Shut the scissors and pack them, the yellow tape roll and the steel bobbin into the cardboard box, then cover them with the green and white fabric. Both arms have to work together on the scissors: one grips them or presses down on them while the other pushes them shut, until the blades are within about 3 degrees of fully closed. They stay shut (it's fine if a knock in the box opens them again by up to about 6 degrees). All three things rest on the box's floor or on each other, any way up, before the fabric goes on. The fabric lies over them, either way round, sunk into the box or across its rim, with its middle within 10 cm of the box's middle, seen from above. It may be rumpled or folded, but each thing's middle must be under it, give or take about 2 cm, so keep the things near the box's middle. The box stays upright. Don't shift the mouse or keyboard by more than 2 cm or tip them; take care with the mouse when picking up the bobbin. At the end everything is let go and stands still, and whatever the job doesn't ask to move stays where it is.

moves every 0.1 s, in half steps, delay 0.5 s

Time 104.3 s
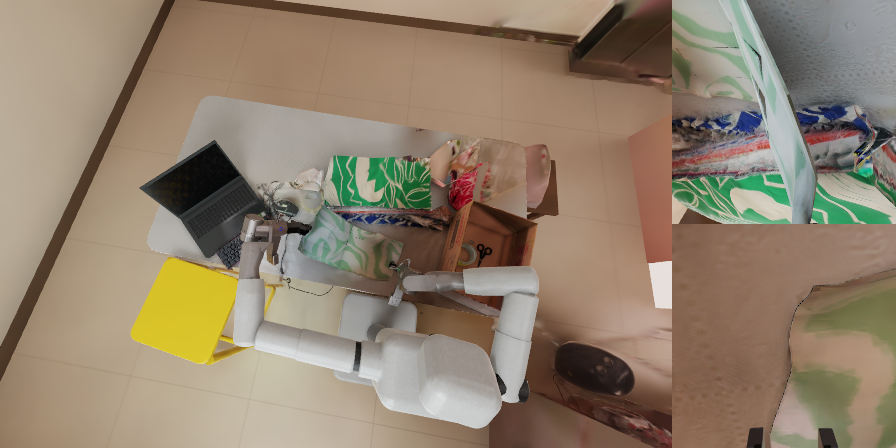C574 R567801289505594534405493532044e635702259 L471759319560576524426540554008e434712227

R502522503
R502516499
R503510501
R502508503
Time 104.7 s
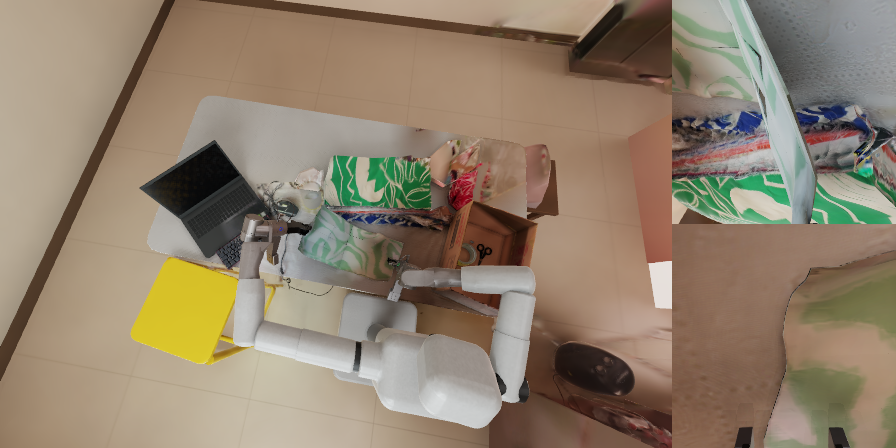C574 R567805293504594534405493531045e634704259 L471759319560576524426540554008e434712227

R502506503502500499492
R501506502502500499491
R502506499500500500485
R502506499500500500489
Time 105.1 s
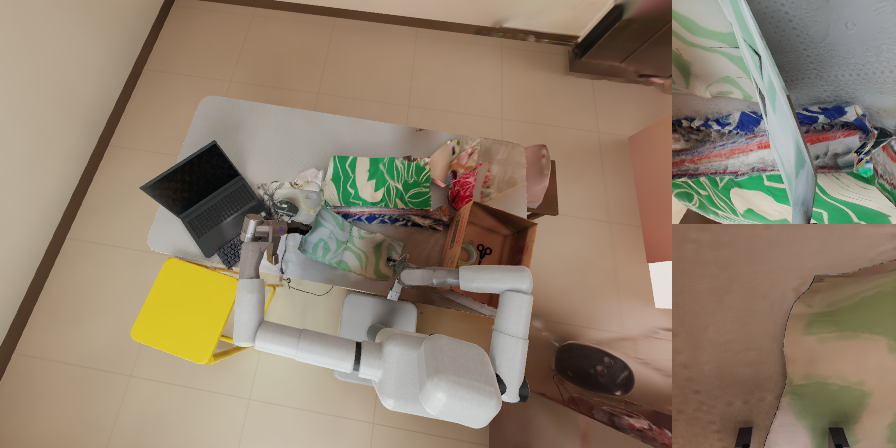C574 R567807293504594534405493531045e634705259 L471759319560576524426540554008e434712227

R503508498500500500485
R504508500499500498490
R503510498499500498485
R502510499500500500490
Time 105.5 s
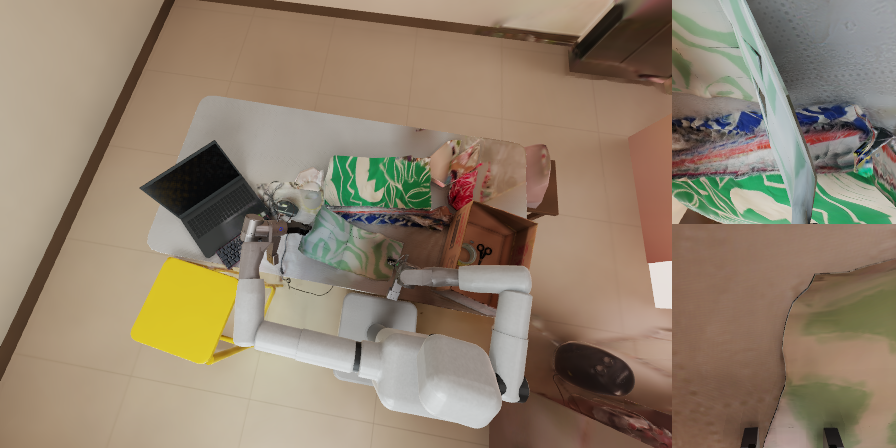C574 R567808293504594535405493531032e634706260 L471759319560576524426540554008e434712227

R501508497498500501484
R501506497498500501489
R501504497497500499492
R501504497499500498492
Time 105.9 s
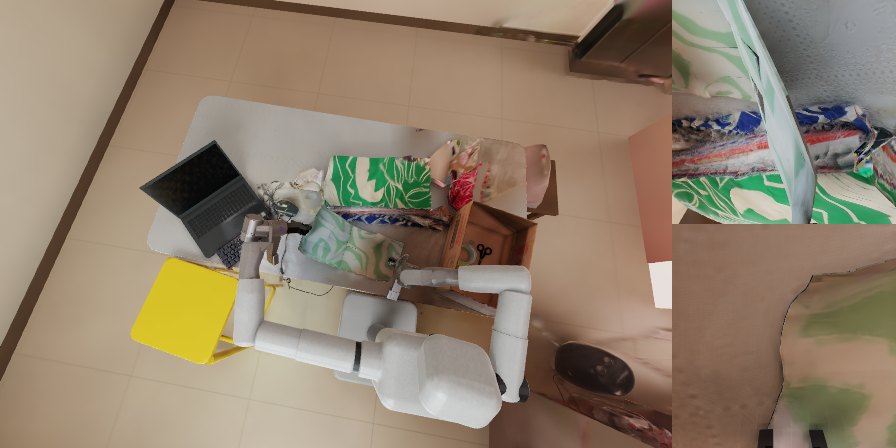C574 R567808293505593535405493531014e634706260 L471759319560576524426540554008e434712227

R501504497500500500492
R501504497
R502504496
R502492496
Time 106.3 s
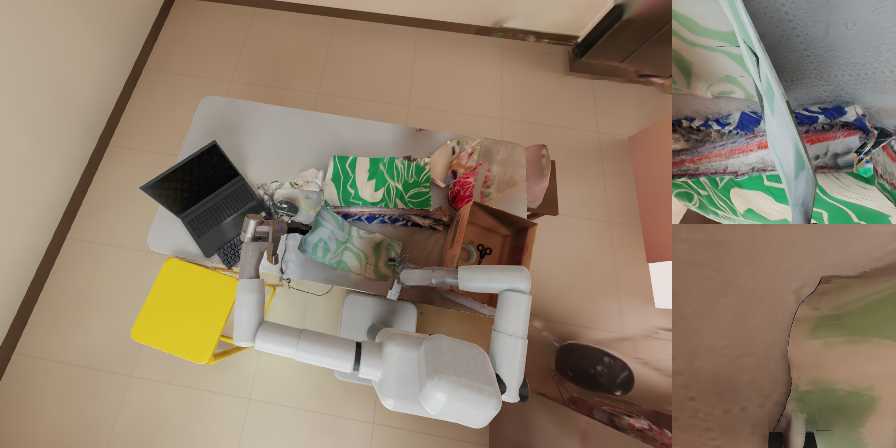C574 R567809293505594535405493531010e634706260 L471759319560576524426540554008e434712227

R501480497
R500470500
R499464506
R500474504
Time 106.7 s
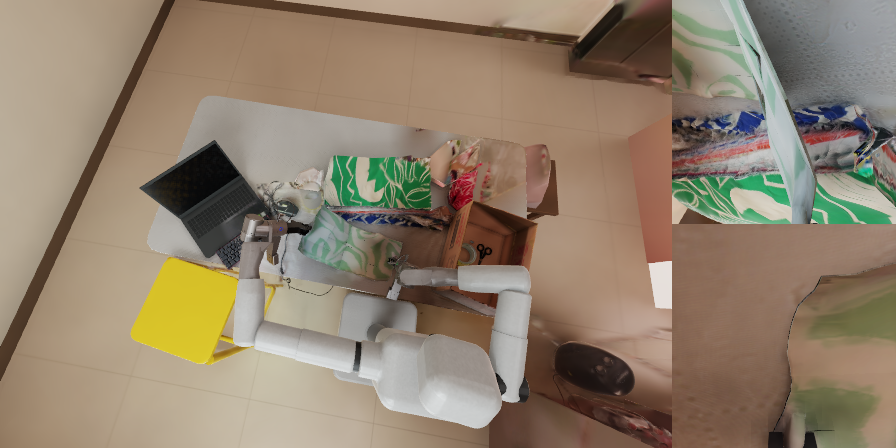C574 R567809293504594535405493532010e634706260 L471759319560576524426540554008e434712227

R500486504
R499492503
R499494503
R498494504
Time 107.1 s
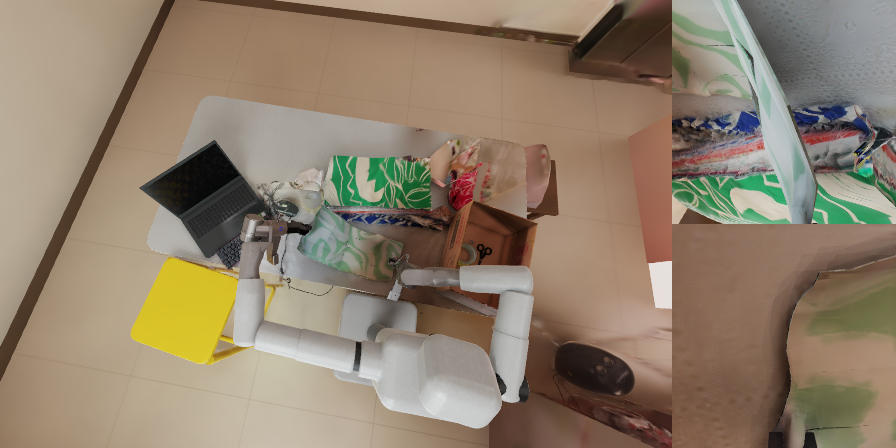C574 R567804292505594534405493531009e635704259 L471759319560576524426540554008e434712227

R499496503
hold
hold
hold
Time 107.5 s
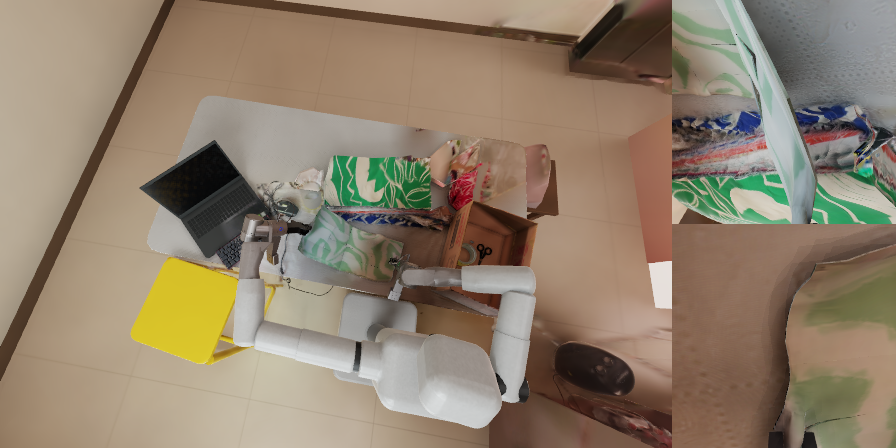C574 R567803292504594535405493531009e635703259 L471759319560576524426540554008e434712227

hold
R506490501 L511500503
R513480502502500503492 L521500503501500502493
R517474501505500504492 L527502502502500503493
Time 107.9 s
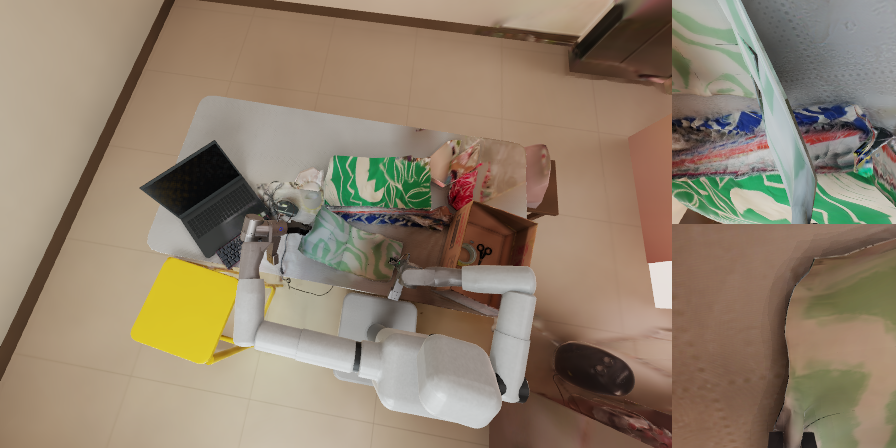C574 R567803293504594535405493531009e636702259 L471759319560576524426540554008e434712227

R517474501505498504492 L527502502
R515474502 L527502502501498502493
R515474502503500505492 L527502502502498503493
R514474500505500504492e519470486 L527502502
R516474499505500504492e518466484 L527502502503500501493
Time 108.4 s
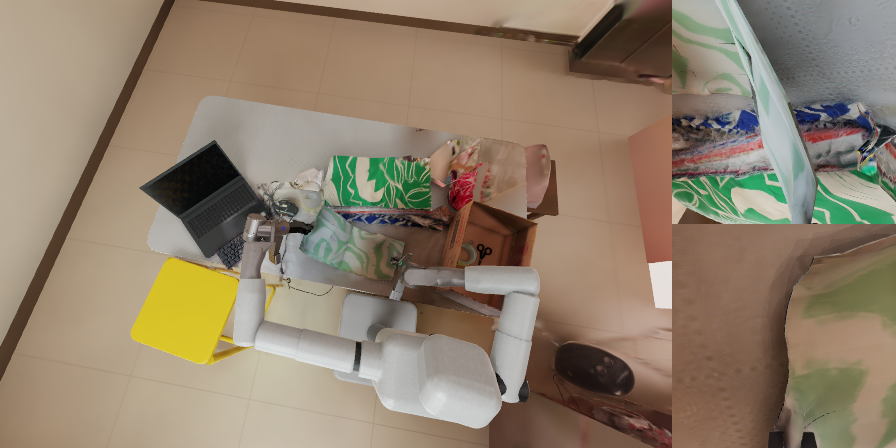C574 R569800293503593536405491531009e638701258 L475759320559577525426539555008e434712227

R513484502 L517502501
R513484502503500501492 L516500499501500502493
R514482500502500503492 L520502502
R519476500503500505492 L527502502501498502493
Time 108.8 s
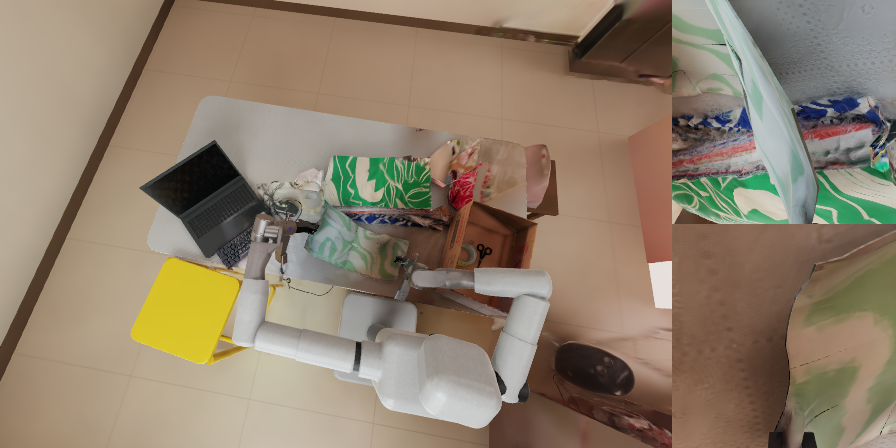C574 R572795293500592538406488531009e643697255 L480759321557577527425537555008e434712226

R517474501 L525502503
R515474502504498502492 L526500500502500503493
R515474502505498504492 L526500500
R517474501505500504492 L526500500499500503493
